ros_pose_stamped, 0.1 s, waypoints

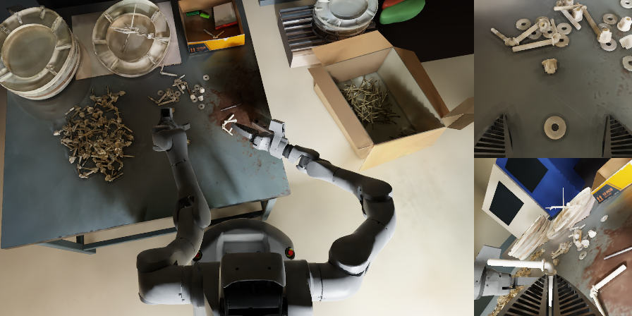R 612 33 120, 53 83 -17, 50 -47 -73, 5. L 662 303 20, 53 4 -85, 7 -100 0, 119. Camera 4 30 1389, 34 0 -94, -2 -100 0
right_pose: {position: {x: 0.6124, y: 0.0328, z: 0.1198}, orientation: {x: -0.763, y: -0.066, z: -0.391, w: 0.511}}
right_gripper: {position: 0.0050}
left_pose: {position: {x: 0.6622, y: 0.3031, z: 0.0204}, orientation: {x: -0.961, y: -0.035, z: -0.276, w: 0.010}}
left_gripper: {position: 0.1187}

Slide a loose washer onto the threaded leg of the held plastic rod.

right_pose: {position: {x: 0.6125, y: 0.0327, z: 0.1203}, orientation: {x: -0.762, y: -0.066, z: -0.391, w: 0.511}}
right_gripper: {position: 0.0000}
left_pose: {position: {x: 0.6598, y: 0.3040, z: 0.0180}, orientation: {x: -0.960, y: -0.032, z: -0.278, w: 0.010}}
left_gripper: {position: 0.1129}
